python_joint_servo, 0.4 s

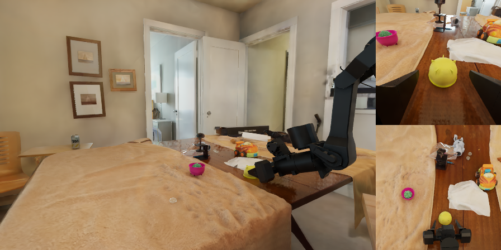R joints -16 100 12 65 0 0, 341 -98 32, 89 -26 -38, -28 -96 0, 84. Camera 131 559 257, 62 -78 -10, -78 -62 -1
arm.servo_j([-0.277, 1.740, 0.203, 1.141, 0.004, -0.002])
arm.gripper.move(0.084)

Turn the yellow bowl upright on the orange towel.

arm.servo_j([-0.281, 1.890, 0.260, 1.249, -0.001, -0.001])
arm.gripper.move(0.069)
